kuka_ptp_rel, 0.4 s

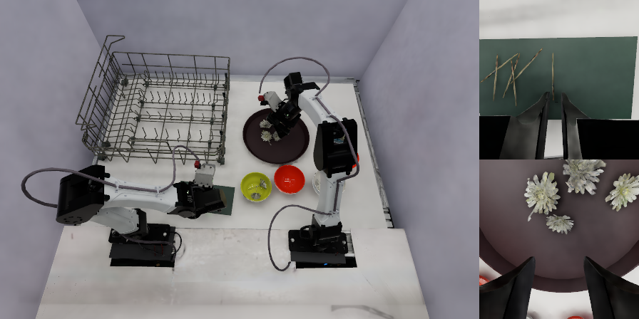R joints 13 121 99 -56 -14 -45, 416 -191 78, 15 28 -95, 86 -50 -2, 57. L joints -76 78 36 -32 -39 -64, 133 97 42, 65 -6 -76, -10 -99 -1, 13. Camera -199 -21 976, 47 0 -88, 4 -100 2

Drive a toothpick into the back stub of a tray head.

R: PTP_REL {A1 0.02, A2 0.91, A3 -1.08, A4 2.10, A5 -0.34, A6 -0.17}
R: GRIP(56.7)
L: GRIP(13.0)
